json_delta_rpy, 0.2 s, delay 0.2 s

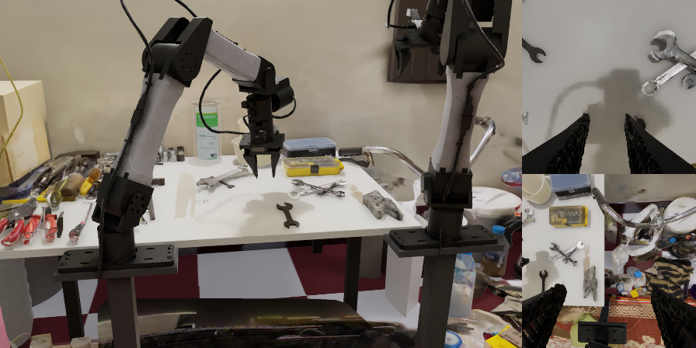R 272 -356 310, 44 2 -90, -2 -100 -3, 94. L 314 -2 69, 15 -9 -99, -28 -96 5, 41. Camera -845 166 456, 94 -13 -32, -14 -99 0

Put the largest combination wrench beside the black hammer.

{"left": {"position": {"x": 26.3, "y": 8.3, "z": -0.5}, "rotation": {"roll": 0.5, "pitch": -0.6, "yaw": -3.3}}}
